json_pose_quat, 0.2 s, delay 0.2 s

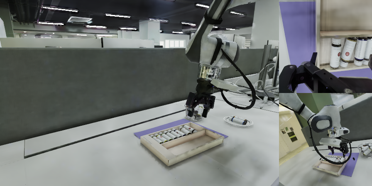R 561 -90 85, 5 23 -97, 9 97 23, 83. Camera 150 499 354, 80 -55 -22, -57 -82 -2
{"arm": {"position": [0.561, -0.090, 0.085], "rotation": [0.021, 0.050, 0.992, 0.117], "gripper": 0.083}}

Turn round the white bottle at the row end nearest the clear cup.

{"arm": {"position": [0.564, -0.089, 0.070], "rotation": [0.022, 0.055, 0.991, 0.117], "gripper": 0.039}}
